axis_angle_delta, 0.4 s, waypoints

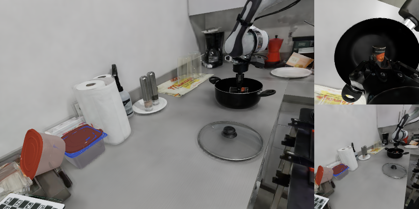R 458 -335 74, -3 1 -100, -24 97 2, 40. Camera 234 589 483, 61 -65 -45, -77 -62 -14

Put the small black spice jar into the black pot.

position: 1.3 -0.9 -3.1; rotation: -0.28 -0.95 0.12 1.8; gripper: 0.0
